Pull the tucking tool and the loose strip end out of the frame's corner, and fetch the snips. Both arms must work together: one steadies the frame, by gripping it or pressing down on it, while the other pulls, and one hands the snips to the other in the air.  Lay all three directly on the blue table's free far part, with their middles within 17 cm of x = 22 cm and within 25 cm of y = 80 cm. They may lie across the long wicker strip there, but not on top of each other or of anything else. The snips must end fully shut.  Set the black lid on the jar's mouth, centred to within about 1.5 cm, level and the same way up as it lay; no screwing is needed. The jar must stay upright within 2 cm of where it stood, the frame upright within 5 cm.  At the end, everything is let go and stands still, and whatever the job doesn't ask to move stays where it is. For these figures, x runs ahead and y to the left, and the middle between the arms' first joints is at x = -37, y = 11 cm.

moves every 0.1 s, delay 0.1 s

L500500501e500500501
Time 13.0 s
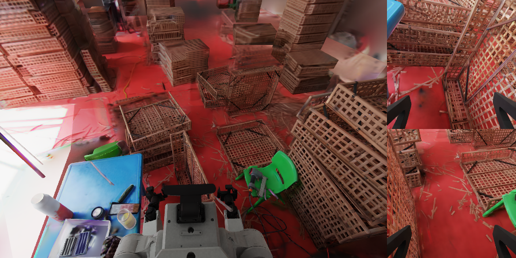C546 R555804397498537593600501502089e554791238 L436799394499534594594469512089e463791238

L499499503e499501503
R501502499 L500499506501500502500e499502505
L502498510502501503500e498504508
L503498514503501503500e498505511
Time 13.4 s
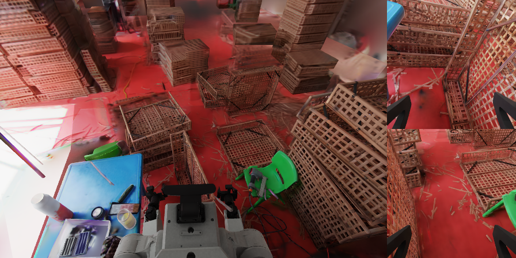C546 R555804397498537593600501502089e554791238 L436799395499533594595470512089e463792239

L503497517504501504500e497506514
L505496520504501505500e497507516
L507494523505501505500e497507519
L507493526506501506500e496508521
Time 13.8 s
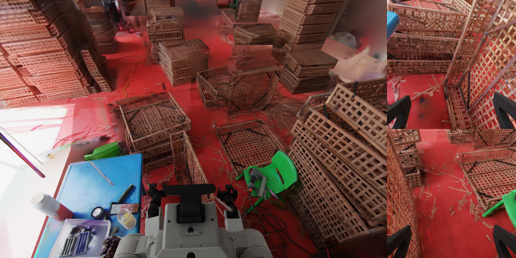C546 R555804397498537593600501502089e554791238 L438798402498529596596474510089e463793244

L507492528506502507500e495508524
L509491530506502507500e495508526
L510489532507502508500e495508528
L513487534508503508500e495508530
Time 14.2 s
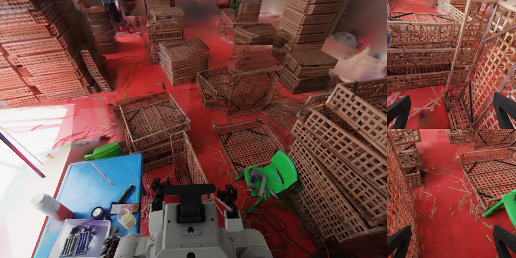C546 R555804397498537593600500502089e554791238 L442796413498522598598482506089e462796253

L514486535508503509500e495507531
L515484536508503510500e495506533
L517482537509504510500e494506534
L518480537510504510500e494505536
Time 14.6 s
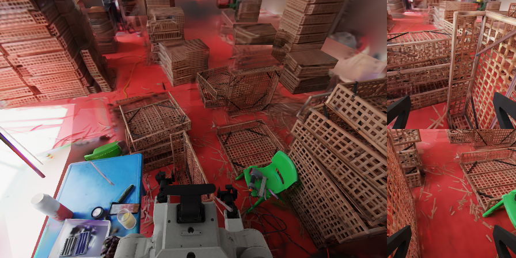C546 R555804397498537593600500502089e554791238 L449791426500512599600495501089e461799265

L520478537510504511500e494504537
L522477537510504512500e495502538
L524475537510505512500e495501539
L524474536511505512500e494500539
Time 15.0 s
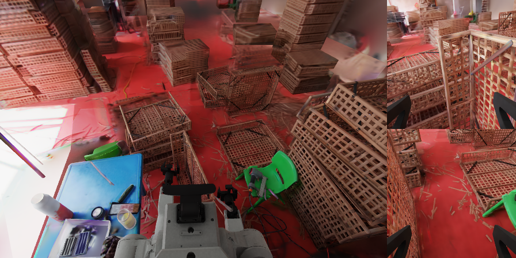C546 R555804397498537593600500502089e554791238 L458783440505500600599511495089e459800278

L525473535511505512500e493498539
L526473534511505513500e493497540
L526472533511505513500e494496540
L527471532511506513500e494494540
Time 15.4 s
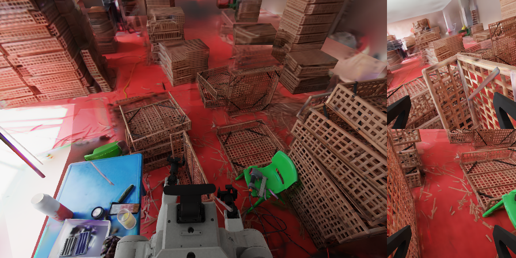C546 R555804397498537593600500502089e554791238 L469774454514487598595529491089e457799293

L528471530511506514500e494493539
L527472528512506514500e494492538
L527473526511506514500e494490537
L527475524510506514500e494489536
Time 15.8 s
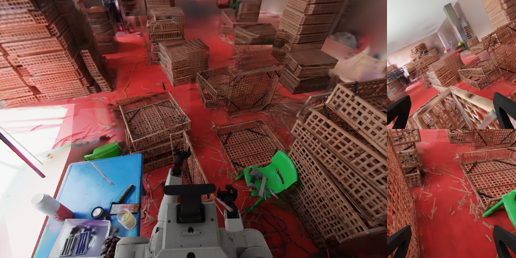C546 R555804397498537593600500502089e554791238 L482763465525476594587548489089e456796308

L527475523511506514500e494488535
L525476521511506513500e494487534
L523478520510505513500e494487533
L522479518509505513500e494486531
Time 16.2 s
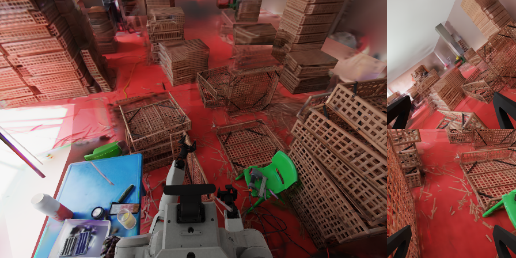C546 R555804397498537593600500502089e554791238 L494754473538470587575565489089e454792321

L521481517509505513500e494486530
L519482516508505512500e494486528
L516485514508505512500e494486526
L514486513508504512500e495486524
